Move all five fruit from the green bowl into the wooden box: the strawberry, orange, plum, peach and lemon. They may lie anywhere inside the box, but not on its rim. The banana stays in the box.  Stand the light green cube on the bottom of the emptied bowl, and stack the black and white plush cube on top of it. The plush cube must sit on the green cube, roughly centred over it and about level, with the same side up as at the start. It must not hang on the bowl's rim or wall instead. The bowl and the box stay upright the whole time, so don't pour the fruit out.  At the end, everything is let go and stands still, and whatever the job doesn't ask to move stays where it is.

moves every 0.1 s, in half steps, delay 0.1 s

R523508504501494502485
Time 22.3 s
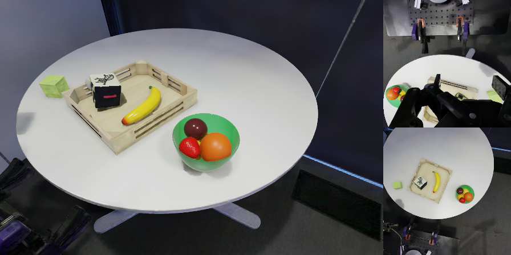C544 R388524328511599487418516555088e350437222

R546518508499488503485
R591534515500476504488
R632548521498466507500
R659560523497460510500
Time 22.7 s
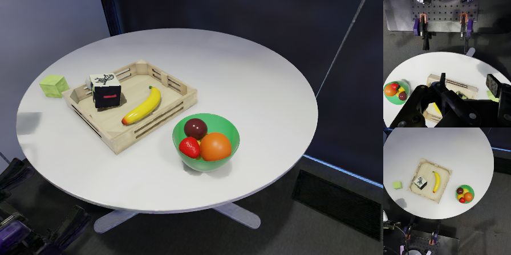C544 R396527330511599489413515547072e352435225

R670568525496456512500
R673572528496454512500
R674570530495452510500
R675566534495452510500
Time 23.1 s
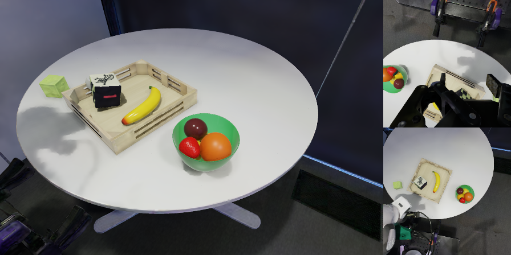C544 R420537331508599491404510527072e360429238

R677564538495452510500
R681564538495452510500
R686566539495452508500
R688568538495450508500
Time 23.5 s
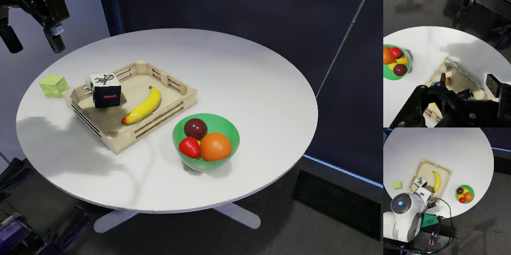C544 R443545334505600493400505505072e374426254

R690570539495450508500
R688574540495452508500
R685578543497452510500
R684584546498452511500
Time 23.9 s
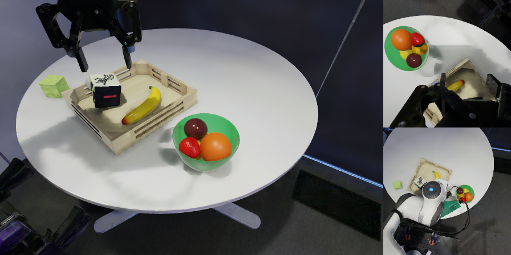C544 R468554337503600491402501480072e390430271

R683588544500452511500
R675596543500456511500
R663602541502460510500
R620594536501472508500
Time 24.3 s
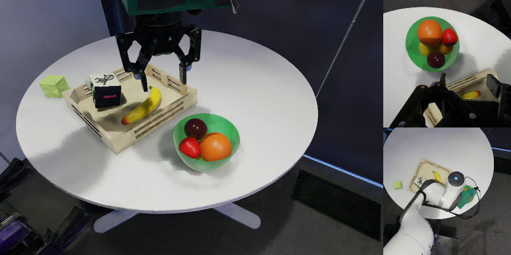C544 R491567339501600490409497459072e406439286

R581584533502484506500
R543562529503492503500
R522544524505494502500
R514522520505496502500
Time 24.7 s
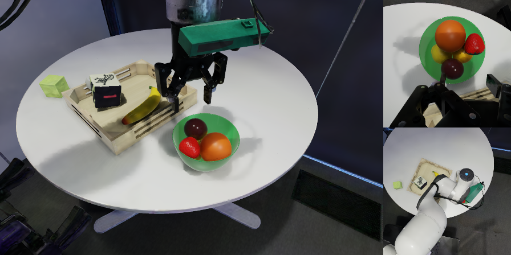C544 R499579341499599489411494454072e415448293

R515508518507498502500
R516500515506498500500
R516498515506498500500
R514500514506498500500
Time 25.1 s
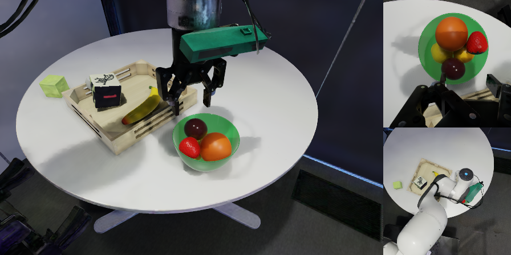C544 R499579341499599489412494454072e416449293

R514500514506498500500
R513500512
R509502507
R506504504
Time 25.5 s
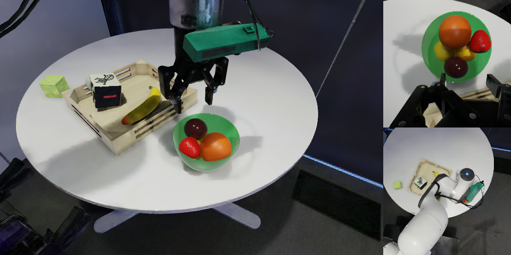C544 R501579343499600491412495453072e417449293

R501504504
hold
hold
hold
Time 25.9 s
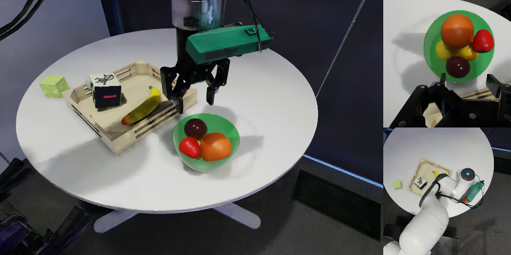C544 R501580343499600491412495453072e418450294

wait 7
R510516498
R519532499497500499500
R522554500497500497500
R522572500496498495500
R518584502
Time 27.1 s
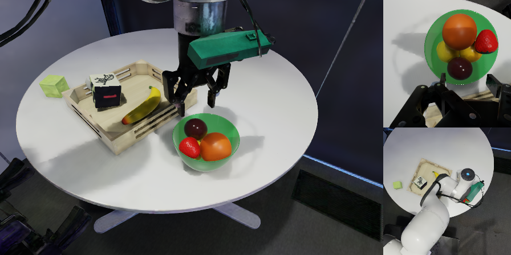C544 R502584343500600491412495452072e419453295

R513586501
R506574500
R499560498
R498536501
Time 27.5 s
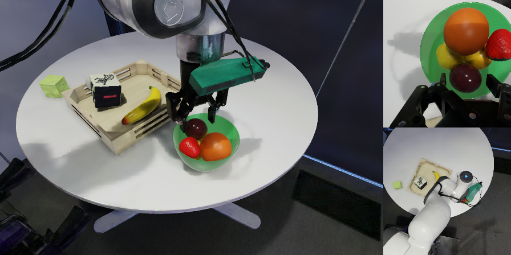C544 R503596342500600490412496452072e423458298

R501518502
R501504504
hold
hold
